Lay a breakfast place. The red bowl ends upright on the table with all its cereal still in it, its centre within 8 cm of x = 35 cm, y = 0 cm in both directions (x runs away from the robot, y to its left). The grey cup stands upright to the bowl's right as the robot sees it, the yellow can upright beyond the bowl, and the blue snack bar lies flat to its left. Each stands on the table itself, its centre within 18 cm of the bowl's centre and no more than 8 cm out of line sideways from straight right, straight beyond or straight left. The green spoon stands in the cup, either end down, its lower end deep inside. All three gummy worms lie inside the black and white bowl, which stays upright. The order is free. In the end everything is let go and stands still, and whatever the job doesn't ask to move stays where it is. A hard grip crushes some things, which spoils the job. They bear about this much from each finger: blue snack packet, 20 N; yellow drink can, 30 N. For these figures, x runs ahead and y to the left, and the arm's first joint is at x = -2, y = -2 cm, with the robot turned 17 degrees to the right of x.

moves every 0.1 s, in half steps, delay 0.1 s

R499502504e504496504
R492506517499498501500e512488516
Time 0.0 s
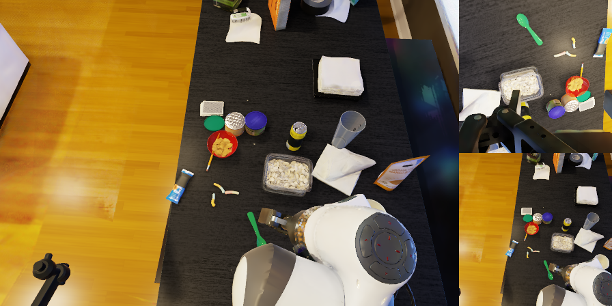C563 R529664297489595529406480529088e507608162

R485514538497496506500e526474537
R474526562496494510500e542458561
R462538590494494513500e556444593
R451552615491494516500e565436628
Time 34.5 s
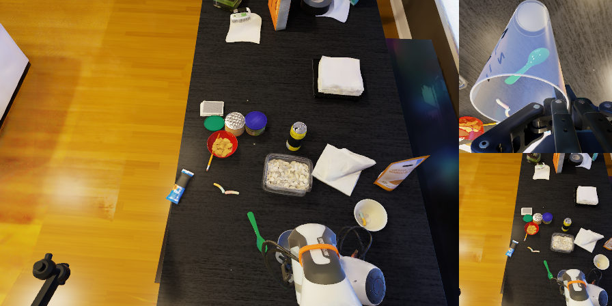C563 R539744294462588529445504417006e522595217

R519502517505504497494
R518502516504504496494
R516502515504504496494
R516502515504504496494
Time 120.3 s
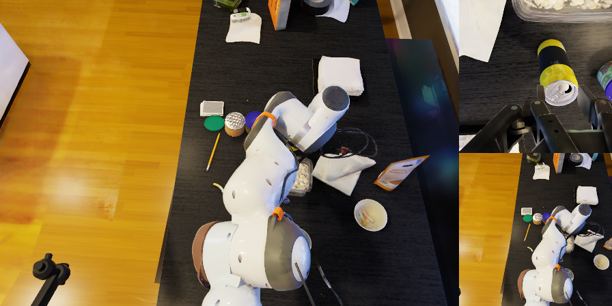C563 R564734399503596529401498515040e506640280

R492508533501512496500
R492508533501512496500
R490510532500512494500
R492510527500510494500
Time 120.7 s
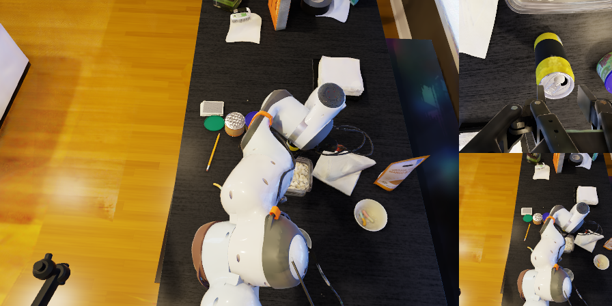C563 R563734401503595530402498518040e506641280

R493512523500508494500
R497514519498506496500
R499514516498504496500
R501514514498504496500
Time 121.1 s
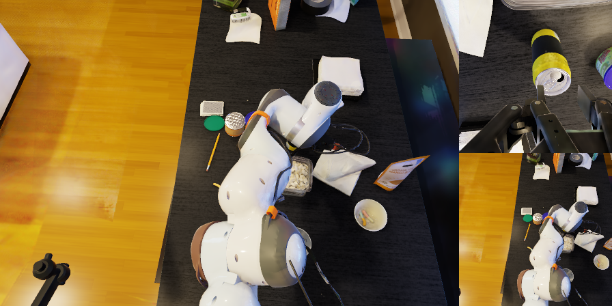C563 R561733403504595531402498520040e505642281

R501514514498504496500
R499514513
R498510509
R499506504
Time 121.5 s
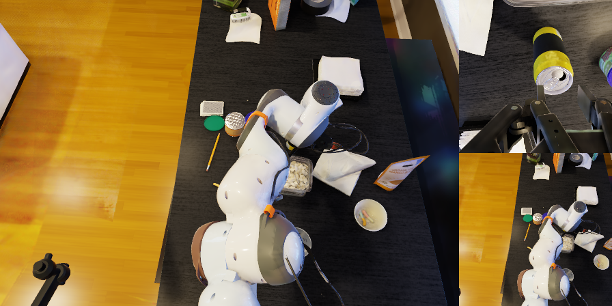C563 R562735404506595530402499522040e505644282

hold
R500496497
R500496494
R498496496
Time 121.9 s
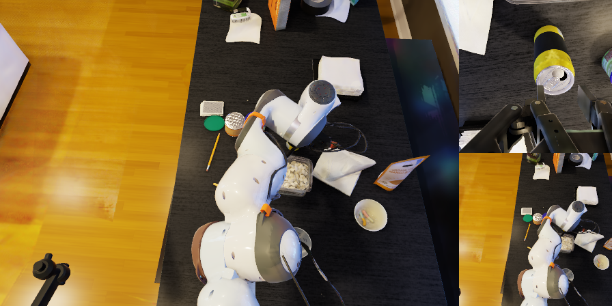C563 R562735405508595530403501522040e505646282

R497498495
R496498496
R497498497
R497498497
R497496497
R497496497
R497496497
R497498497
R497498497
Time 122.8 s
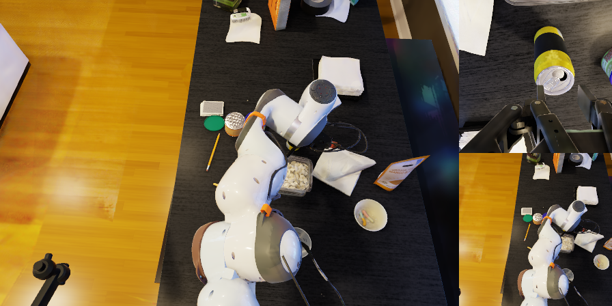C563 R562735405507595530403500522040e505646282

hold
hold
hold
R500502497
hold
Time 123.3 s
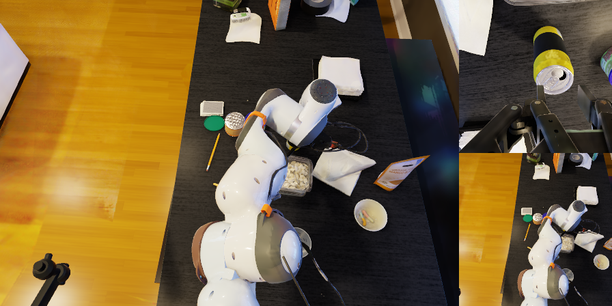C563 R562735405507595530403500522040e505646282

hold
hold
hold
hold
R506528508501498499540
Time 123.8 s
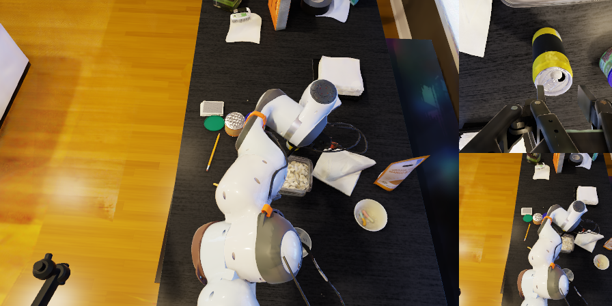C563 R561735405506595530403499523040e505646282

R508556515501500499540
R511574521500500497540
R517578529501500496537
R519574536503498494528
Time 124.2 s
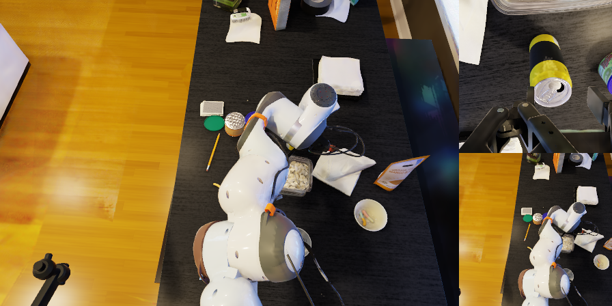C563 R560740404504596528403497523063e506647283

R519564541504498493520
R518554540504500493511
R516546539505500494500
R513540536505500494500
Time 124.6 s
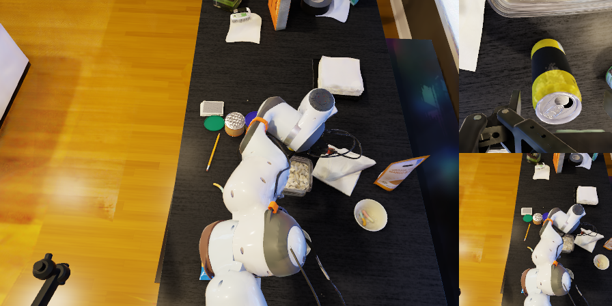C563 R561748405504596527402498522088e508653285

R513538533505500494500
R513536530505502494500
R512536529505502494500
R512536529504502493500
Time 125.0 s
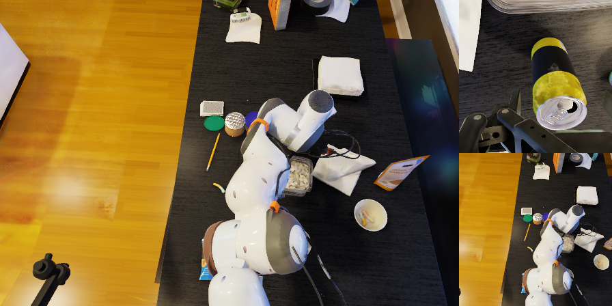C563 R562751407504596528402498521088e510656286

R511530526504502493500
R510526525504502496500
R510522522504504496500
R508518521504504496500
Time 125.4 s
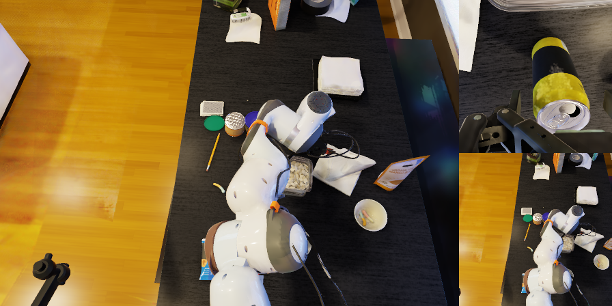C563 R562753408504596528402498521088e510658286

R510518519504504496500
R507518519504504496500
R508518518503502494500
R508514512
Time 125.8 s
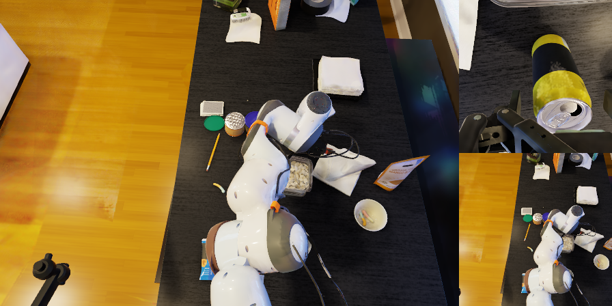C563 R562754409505596529402498522088e511659287

R506508508
R506500503
R506494500
R503492497
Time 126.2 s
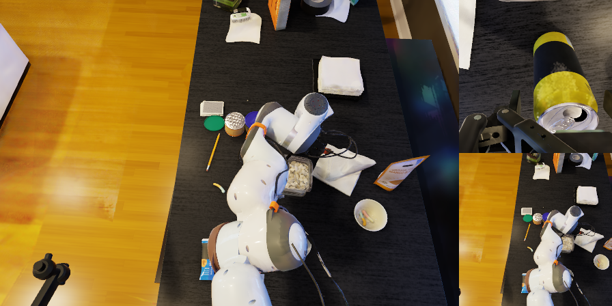C563 R563756411507595530402500522088e511662287

R500494497
R497498495
R495500493
R495500493
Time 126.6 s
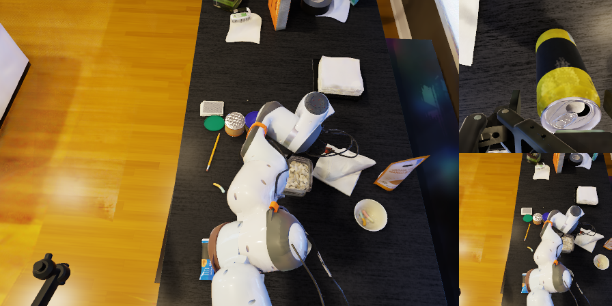C563 R564756411507595530402501522088e511663287

R495500493
R495500493
R495500493
R497500495
R498500493
R500498494
R500496494
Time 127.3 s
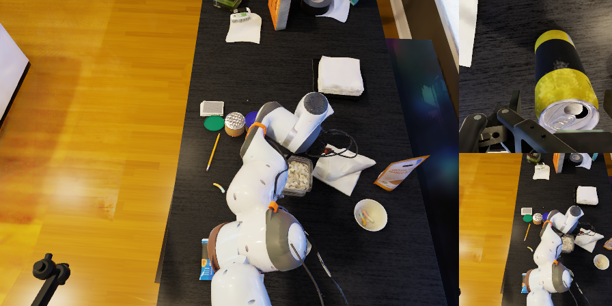C563 R563756411507595530402501522088e511662287

R498496496
R497496497
R497496497
R499496499
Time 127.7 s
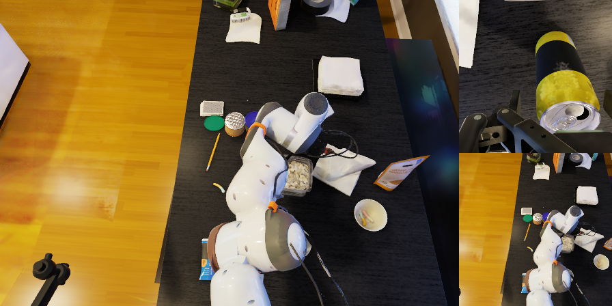C563 R564756411508595530402501522088e511662287

hold
hold
hold
hold
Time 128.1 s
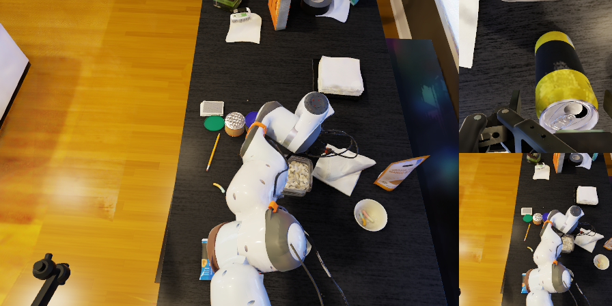C563 R563755410507595530403500522088e511662287

hold
R499502501500500500469
R499502501500500500469
R499502501500500500472
R499500501500500500481
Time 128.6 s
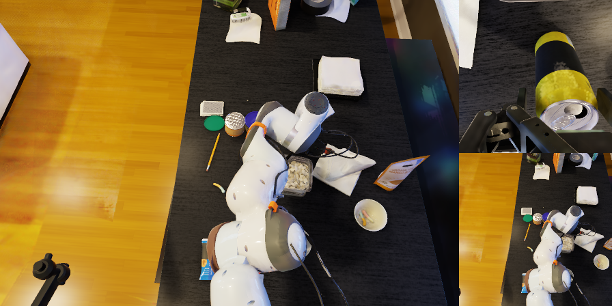C563 R563755410507595529403500522076e511662287

R499500501500500500490
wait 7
R501486501
R501470501
R497422495500494500500
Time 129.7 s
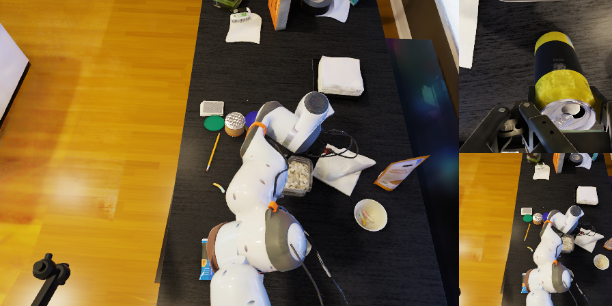C563 R563755410507595530403500522057e511661287

R494378486500486500500
R479352457500480500500
R468348428499478499500
R471394428497482500500
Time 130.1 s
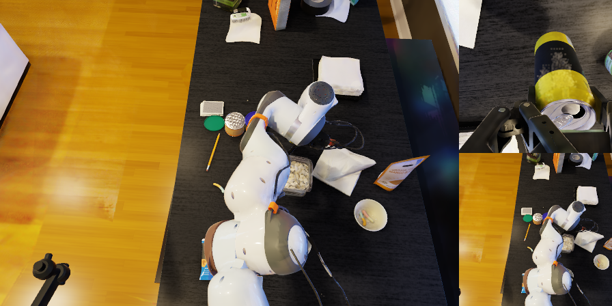C563 R562740411505595532401500517057e509653285

R475444438494488500500
R490484454494494500500
R507504468496496496500
R513506479497498495500
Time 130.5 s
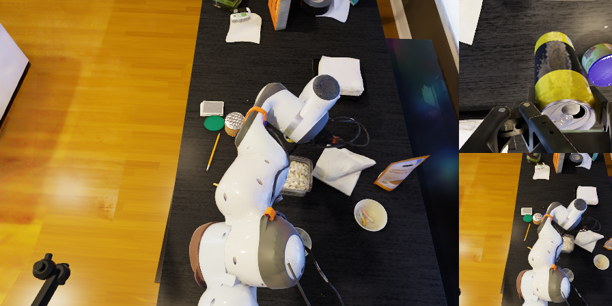C563 R557729405501595532401497512057e504641280

R512502487498498493500
R510494495
R506490500
R504490504
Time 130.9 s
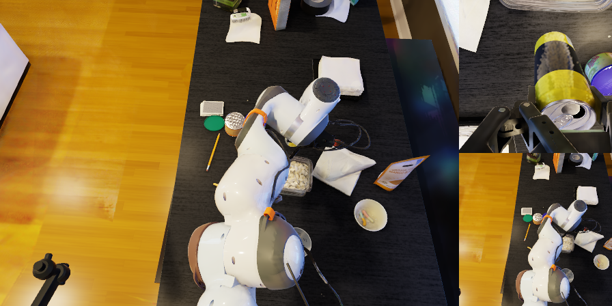C563 R558731402502596529401499511057e504641280

R503494503
R503498503
hold
hold
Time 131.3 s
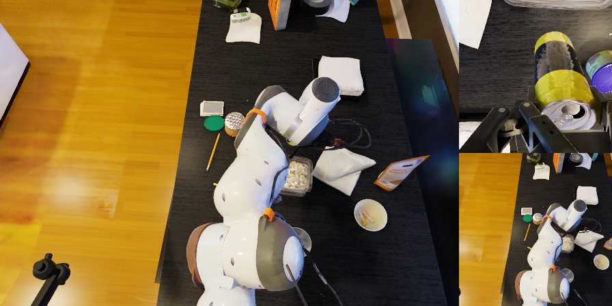C563 R558729402504595530401500511057e503640279

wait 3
R486492477500494500500
R470482452500490500500
R456472429499488501500
R457472434500490503500
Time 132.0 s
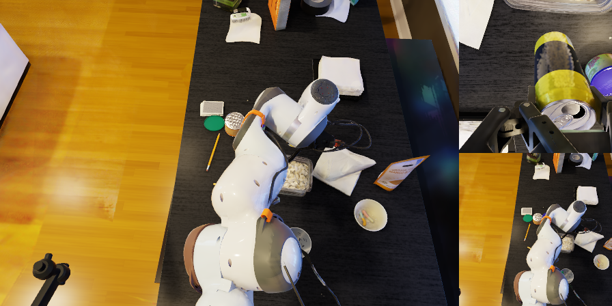C563 R558729401504595531400501509057e502639278

R452478425499490504500
R453486418499488504500
R451492408500488503500
R460492421500490503500
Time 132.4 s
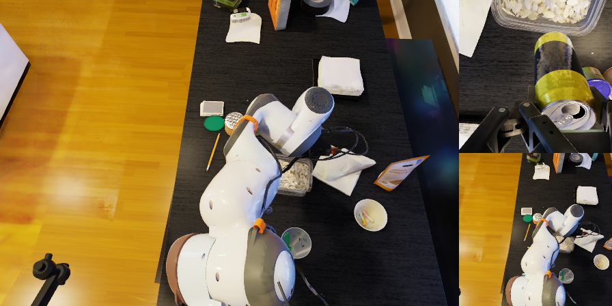C563 R551727392502595530400501503057e497630272

R456494420502490504500
R456496417502488504500
R453498412502488504500
R459494426502490504500
